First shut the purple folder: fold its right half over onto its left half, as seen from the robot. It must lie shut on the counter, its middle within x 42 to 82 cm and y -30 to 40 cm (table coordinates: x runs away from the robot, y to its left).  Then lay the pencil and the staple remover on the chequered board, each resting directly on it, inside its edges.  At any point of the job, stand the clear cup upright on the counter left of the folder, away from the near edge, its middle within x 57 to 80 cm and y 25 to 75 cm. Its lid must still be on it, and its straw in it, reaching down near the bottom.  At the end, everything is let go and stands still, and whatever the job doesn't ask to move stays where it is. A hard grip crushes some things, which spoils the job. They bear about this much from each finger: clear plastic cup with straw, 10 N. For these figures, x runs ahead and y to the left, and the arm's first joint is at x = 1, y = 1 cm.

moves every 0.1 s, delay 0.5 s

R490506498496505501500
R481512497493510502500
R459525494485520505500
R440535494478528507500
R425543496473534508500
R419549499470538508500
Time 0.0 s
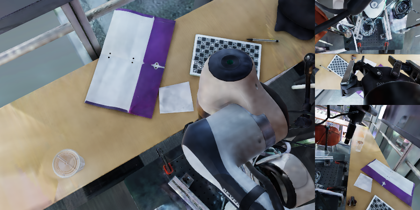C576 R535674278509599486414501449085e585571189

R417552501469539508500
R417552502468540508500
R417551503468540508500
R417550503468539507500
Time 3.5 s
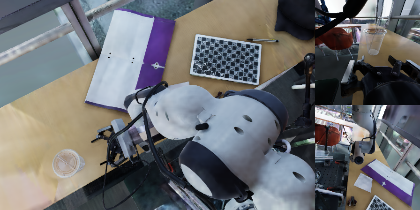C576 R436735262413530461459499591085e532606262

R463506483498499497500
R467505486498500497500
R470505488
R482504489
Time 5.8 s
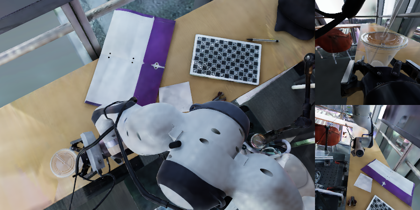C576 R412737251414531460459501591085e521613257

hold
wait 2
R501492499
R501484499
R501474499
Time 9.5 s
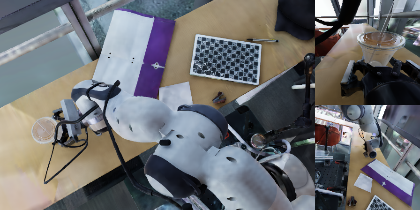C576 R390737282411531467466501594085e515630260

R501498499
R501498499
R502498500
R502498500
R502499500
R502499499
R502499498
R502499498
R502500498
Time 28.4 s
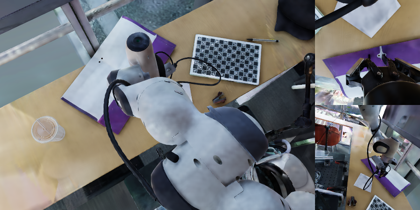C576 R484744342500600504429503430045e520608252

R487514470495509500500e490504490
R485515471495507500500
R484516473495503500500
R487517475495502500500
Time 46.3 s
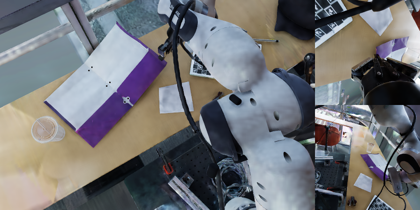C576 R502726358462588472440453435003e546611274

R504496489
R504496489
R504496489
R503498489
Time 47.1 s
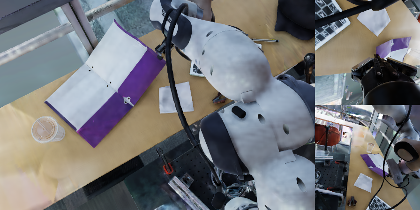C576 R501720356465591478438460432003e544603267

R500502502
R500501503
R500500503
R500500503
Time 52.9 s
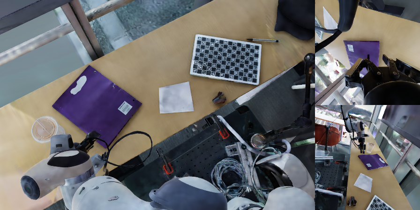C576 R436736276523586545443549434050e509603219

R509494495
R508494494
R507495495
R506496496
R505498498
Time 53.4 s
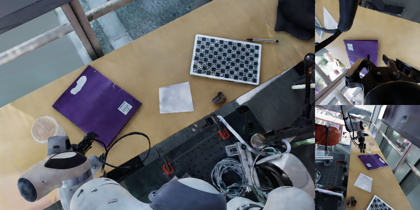C576 R436736276523586545443549434050e509603219

R504499500
R502500501
hold
R498501501
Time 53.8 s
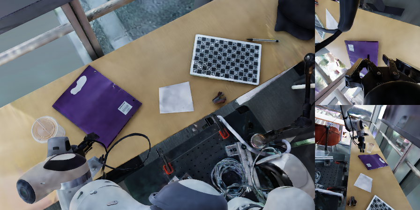C576 R437735274525586545444550434050e509602218

R498501500
R497501500
R497501500
R497501500
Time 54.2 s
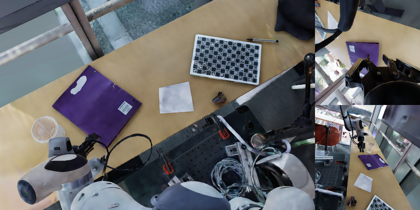C576 R439734274525586545444550434050e510601218

R498501501
R498501501
R498501501
R498501501
R498501501
R498501501
R498501501
R498501501
R499501501
R499501500
R504493502499497500500
R510484504497495500500
R525470510495488499522
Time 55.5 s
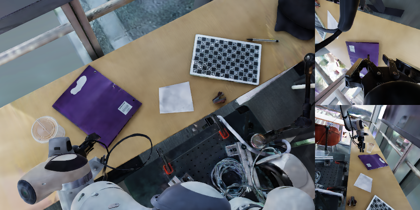C576 R439734274525586545444550434050e510601218

R541457513492483499522
R561458518490478499518
R577463521489475499509
R588475521488473498500
R594485519488472498500
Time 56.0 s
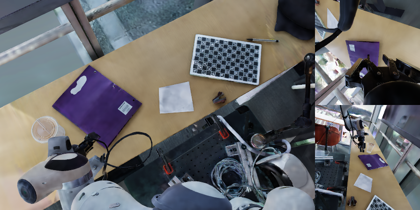C576 R439732276523587544447549431054e513598219

R594491517487472498500
R592493516487472499500
R590493516488471499500
R587492517488471499500
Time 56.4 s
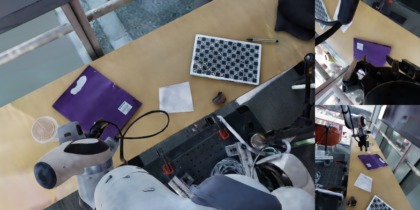C576 R454723285515590540465543417072e525587223

R586492517488471499500
R581492516489473500500
R558492508492480501500
R558493509492480501500
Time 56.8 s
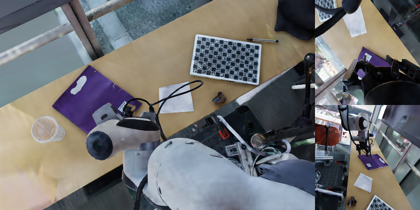C576 R480722294508595531490532406072e541578228

R560494510491477500500
R571495516490474499500
R580495521489472499500
R585495522488471499500
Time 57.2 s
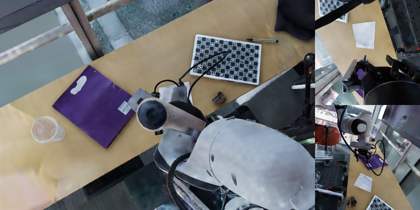C576 R505721302503598521515520403072e553574231

R586496521487472498500
R578500520489476499500
R569503520491481499500
R556511518494487499500
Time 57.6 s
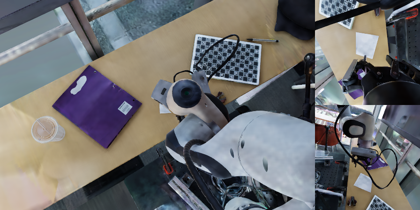C576 R525721309500599512538511408072e561573232

R548519516495492499500
R537521513495495499500
R530521512496497499500
R518515509497498499500
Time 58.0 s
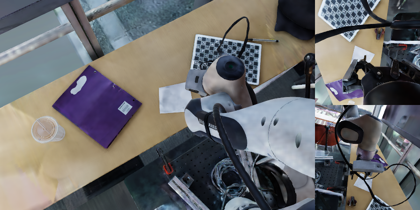C576 R548721315500600505556504417072e565573234

R508509506
R501505504
R498502503
R498501502
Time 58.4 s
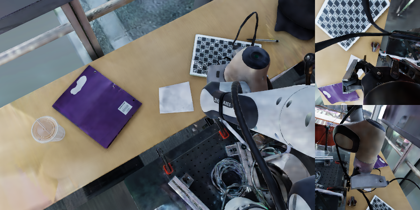C576 R562725319500600501561501421072e565575239

R498501501
R498502501
R498502500
hold
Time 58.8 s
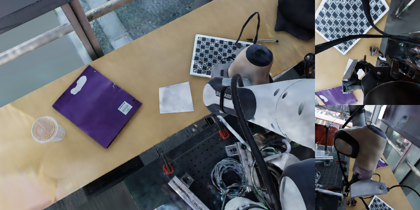C576 R564727320501600501562500422072e564576242

hold
hold
hold
hold
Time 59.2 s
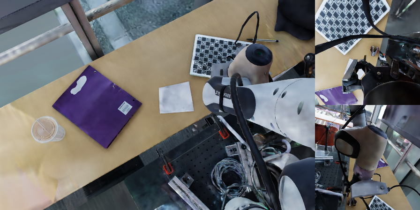C576 R563727321501600501562500422072e564576243

hold
hold
R501506500
R502513500500498500500
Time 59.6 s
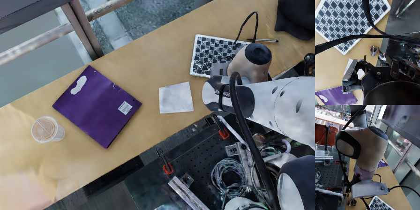C576 R563727321501600500562500422072e564577243

R505525501500496500500
R507536504501494500500
R507541506502495499500
R506542507502497498500
R505536507502498498500
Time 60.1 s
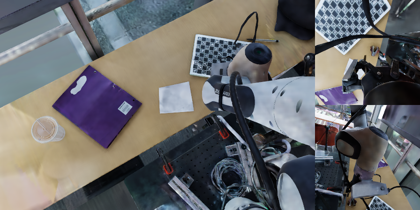C576 R563728320500600499563499422072e564578245

R503530508503499498500
R503519508503499499500
R503511508504500499500
R503504507504500499500
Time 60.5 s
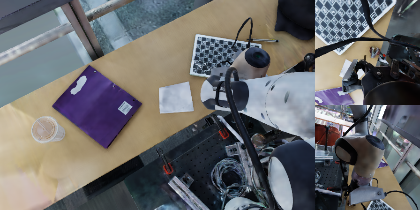C576 R564739319499600497566499425072e562582251

R503501506504500499500
R503500505503500499500
R503501505503500499500
R502501503
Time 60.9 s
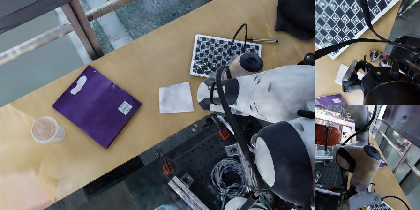C576 R564745320499600497567498425072e561585256

R502501501
hold
hold
R500500498
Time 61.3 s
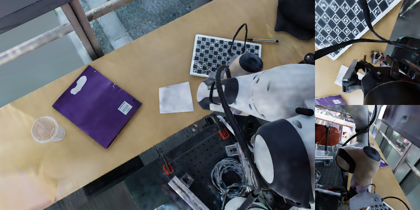C576 R564745321499600498566499425072e561586257

R500500498
hold
hold
hold
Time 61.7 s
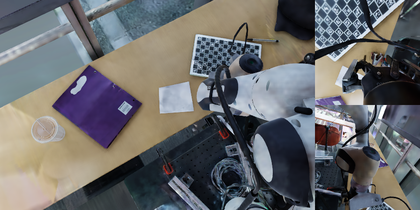C576 R565745322500600500566500425072e561586258

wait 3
R500499500500500500460
R500499500500500500460
R500499500500500500460
R500499500500500500460
R500499500500500500460
R500500499500500500461
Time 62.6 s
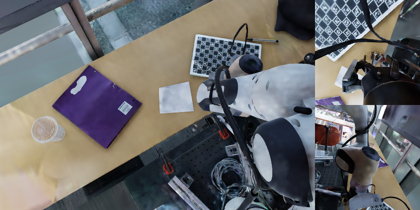C576 R565745321500600500567500425068e561586258

R500500498500500500467
R500500498500500500468
R500500498500500500468
hold
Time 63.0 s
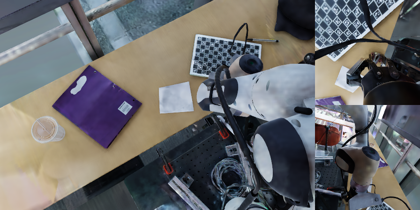C576 R565745322500600500566500425033e561586257

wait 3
R500491501
R500481503
R502470516
R504461527
R507466548
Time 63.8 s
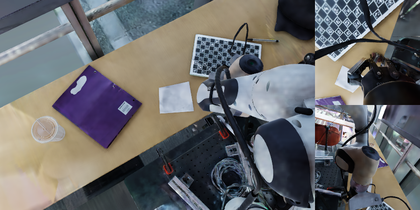C576 R565745321500600500566500425032e561586257

R508474567
R510486578
R513497584497501498490
R514513573497500497490
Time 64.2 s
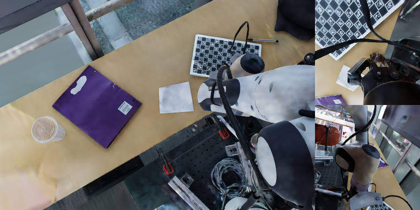C576 R565741324500600501567501426032e562585256

R513524562497500497490
R509529542497500497490
R505529528497499498490
R501523518497499499490
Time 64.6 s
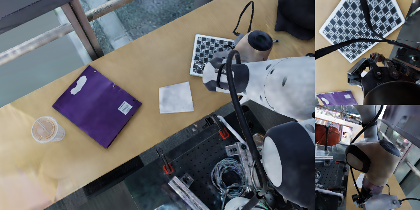C576 R566732341498600503567504426032e563586257

R499516514
R499509512
R499504511
R499501510
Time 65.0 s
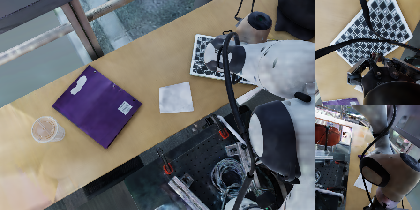C576 R570738354500600502566502425032e563593266

R500501509
R500501509
R500501507
R500502505
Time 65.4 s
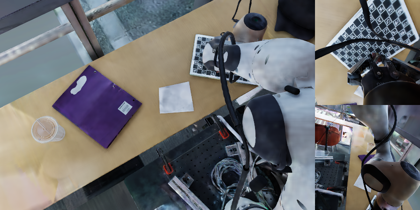C576 R570742355500600501566501425032e562597269

R500502503
hold
hold
hold
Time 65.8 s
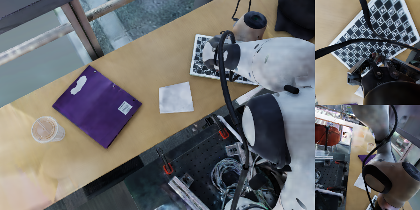C576 R570741356500600501567501425032e562598270

R500498498
R500498498
R500498498
R500498498
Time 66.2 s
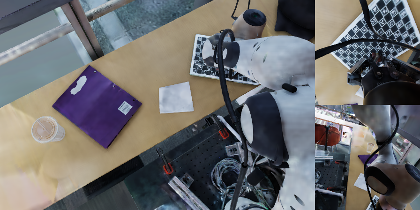C576 R570742357500600500567500426032e562599270

R500498498
R500498498
R500498498
R500498498
R500498498
R500498498
R500498498
R500499498
R500499498
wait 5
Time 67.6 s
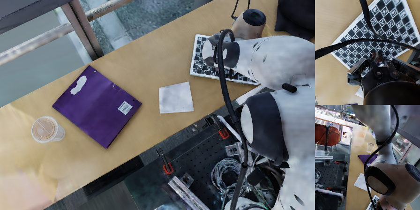C576 R570742357500600500567500426032e562599270

hold
R500500501500500500536
R500500501500500500536
R500500501500500500535
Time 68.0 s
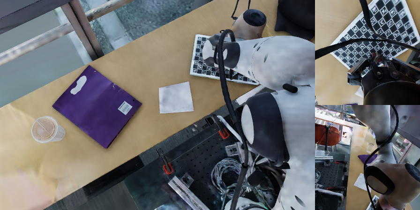C576 R570742357500600500567500426032e562599270

R500500501500500500527
R500500501500500500517
R500500501500500500508
hold
hold
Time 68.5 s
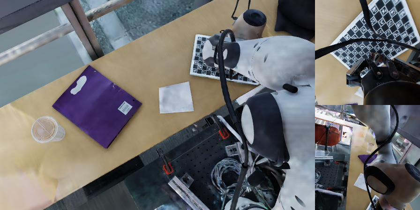C576 R570742357500600500567500426051e562598270

hold
hold
hold
hold
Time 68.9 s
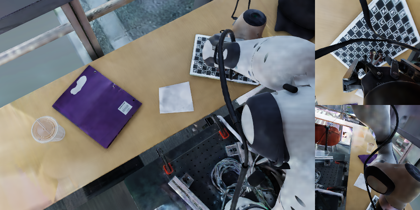C576 R570742357500600500567500426068e563598269

hold
R500490501
R500480501
R504465503500502500500
R510453505500505499500
R528459515500514498460
R544470524500522497460
R558486535501529496461
R567499543501533495471
R571507549501536494480
R572512554501537494490
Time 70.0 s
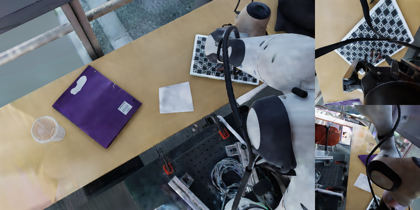C576 R571731359500600501563500422064e564595267

R568516556501535495500
R563518557501533495500
R553525553501524497500
R544531549501516498500
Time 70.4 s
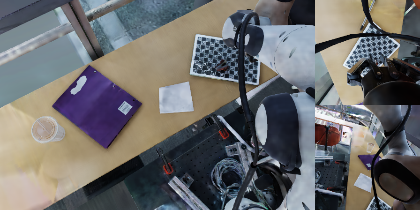C576 R590724368504600501535500406026e568596269

R531533540501508499500
R521533534501504499500
R508525526
R499517521
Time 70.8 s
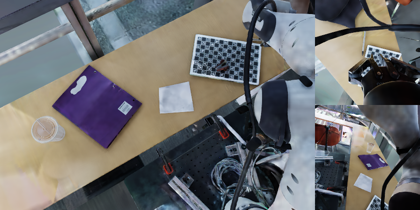C576 R612725380510600499501499400025e573608277

R493510516
R491507513
R492506511
R492507509
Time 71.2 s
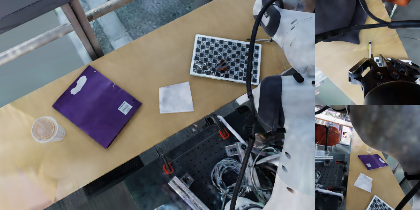C576 R622733387511599498493499400025e578619283

R494507507
R496506505
R498503503
hold
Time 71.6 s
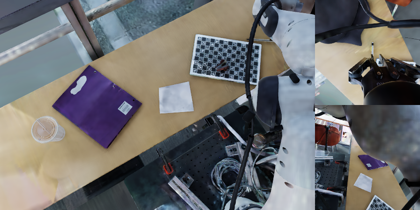C576 R622733389511599499493499400025e579623285

hold
R501497499
R501498498
R501499498
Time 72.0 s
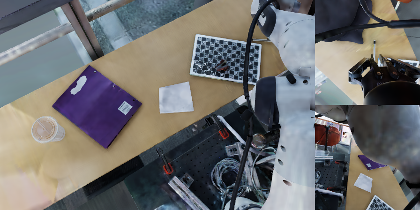C576 R620736391510599499493500400025e578625285

R500499498
R500500498
R500500498
R500500498
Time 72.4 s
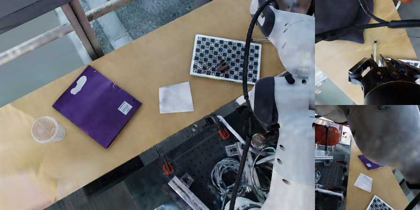C576 R620735391511599499494500400025e578626286

R500500498
R500500498
R500500498
R500500498
R499500498
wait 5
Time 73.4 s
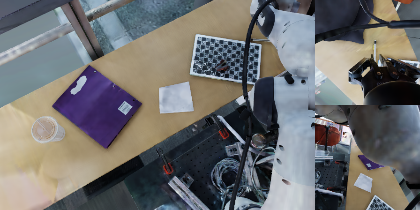C576 R621735391511599499494500400025e578626286

R501503500
R503508501
R504516502
R505523504
R505527505
R505528507
R505524510
R504520512
